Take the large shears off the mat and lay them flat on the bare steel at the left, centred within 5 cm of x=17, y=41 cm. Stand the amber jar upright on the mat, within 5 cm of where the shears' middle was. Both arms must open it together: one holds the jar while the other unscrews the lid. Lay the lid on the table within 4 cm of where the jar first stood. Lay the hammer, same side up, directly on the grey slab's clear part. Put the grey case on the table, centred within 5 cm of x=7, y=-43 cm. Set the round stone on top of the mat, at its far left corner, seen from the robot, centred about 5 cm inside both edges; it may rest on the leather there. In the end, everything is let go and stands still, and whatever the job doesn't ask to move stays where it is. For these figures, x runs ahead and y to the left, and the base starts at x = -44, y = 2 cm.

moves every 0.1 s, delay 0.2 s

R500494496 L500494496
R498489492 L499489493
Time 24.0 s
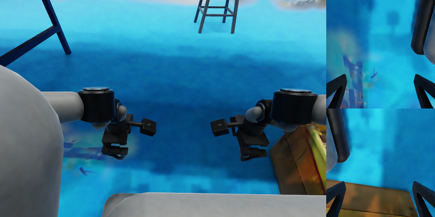C545 R560609321501600500504500600089e613521266 L465610323498600501501501400089e412521269

R498474482 L498474483
R498463474e498463475 L496462477
R500458471e493454467 L495457474e506455465
R501455477 L494457475e512452460
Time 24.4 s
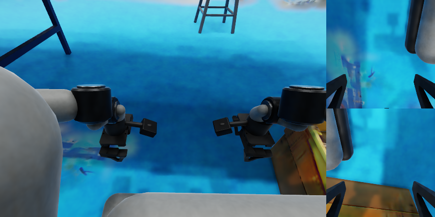C545 R560601314501600498504502600089e612514260 L466602316499600500499500400089e412514263

R499464486 L496464490504499501500
R499477491 L495472502505499502500
R498490494 L498490498
R497497496 L500497498
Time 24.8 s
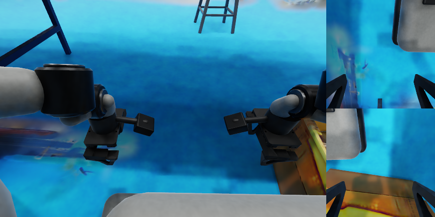C545 R560588308502600502505498600089e610502249 L465589309498600501501501400089e414502252

R498500498 L499498501
R498501497 L499498501
R498501497
R498501497
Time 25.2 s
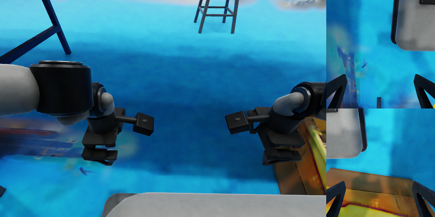C545 R560587307502600502505498600089e609500247 L465588308498600500501500400089e415501250

R498500498
hold
hold
hold
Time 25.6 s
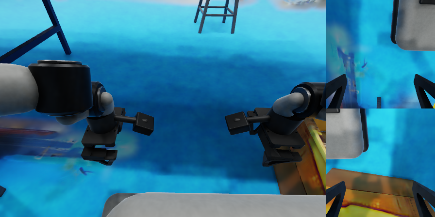C545 R560587306501600500505500600089e609500247 L465588308498600500501500400089e415500250

R500493500e500493500 L500493500e500493499
R500486500e500486500 L500486500e500486499
R500482502e501481502 L499482502e499481501
R501480501e502478504 L499480501e498478503
R501478502e501477502 L499478502e499477502
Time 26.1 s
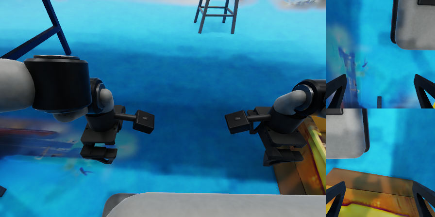C545 R559589302500600499505501600089e608502243 L465590305498600499500499400089e415502247

R502479503e502477503 L499480502e498477503
R502479501e502476504 L499480501e498476503
R502478501e502476503 L499479502e498477502
R501479502e502477504 L499479503e498478503
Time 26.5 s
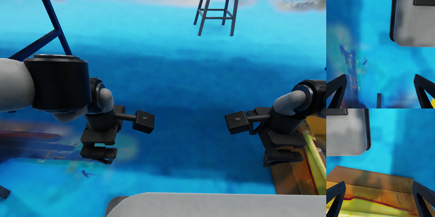C545 R562590303500600499506501600089e611504243 L468591306498600499499499400089e417504249

R501479500e502476506 L499479501e497476504
R501477502e502476504 L500478500e498476502
R501478503e502476505 L500479500e497477503
R501479501e503475506 L499479500e497476505
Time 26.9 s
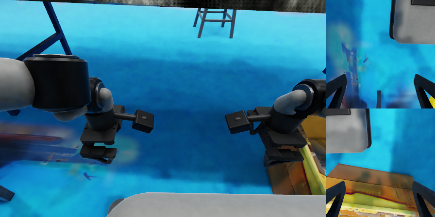C545 R560588305501600500503500600089e610502246 L466588306498600500502500400089e416502247

R501478502e502475504 L499478501e498475503
R502477502e501476503 L500478501e499476502
R501479502e502477503 L500479502e498477503
R501479501e502476505 L500480502e497477505
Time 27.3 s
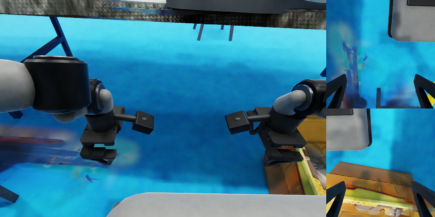C545 R563589305501600500505500600089e612503245 L468590307498600500501500400089e418503248

R501477502e502476503 L499478503e498477503
R501478502e502477504 L499479503e498477503
R501480500e503476506 L499479501e497476504
R501477502e502476504 L499478502e498476503
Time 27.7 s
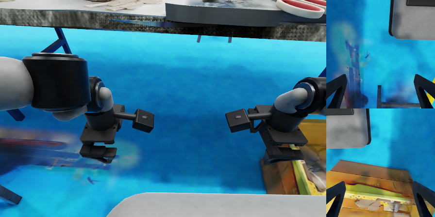C545 R562589305500600499504501600089e611503245 L468590306498600499501499400089e418503248

R500477502e501476502 L499478502e499477501
R500478502e501477503 L500479502e499478502
R501479499e502477503 L500479501e498477503
R501478500e501477502 L499478503e499477501
